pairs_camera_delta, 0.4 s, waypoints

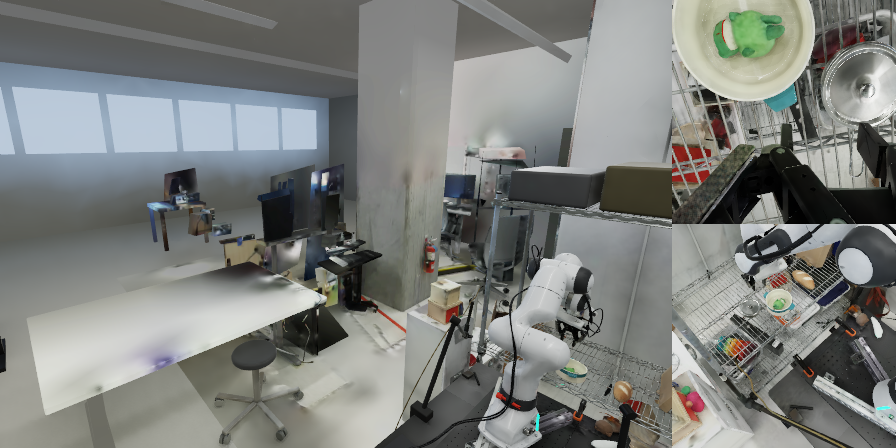R 1177 598 1719, -2 96 28, -53 -25 81, 48. Camera 1085, 0 -97 -24

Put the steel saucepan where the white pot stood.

position x=+16 y=-11 z=+91 rotation rx=-3.2 ry=-0.7 rz=-1.1 grip=+3
